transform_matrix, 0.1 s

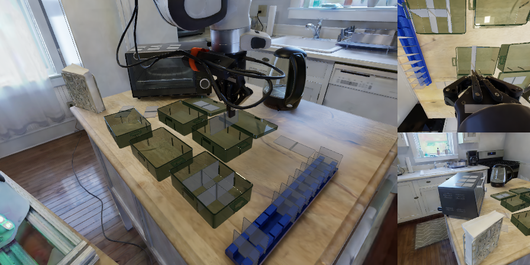R 492 -361 115, 7 -4 -100, 35 94 -1, 2. Camera 9 -560 384, 71 45 -54, 52 -85 -4
matrix: -0.935 0.347 0.072 0.492 0.345 0.938 -0.036 -0.361 -0.080 -0.009 -0.997 0.115; gripper: 0.002

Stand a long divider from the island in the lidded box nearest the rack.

matrix: -0.936 0.347 0.062 0.499 0.349 0.937 0.018 -0.368 -0.052 0.038 -0.998 0.105; gripper: 0.000
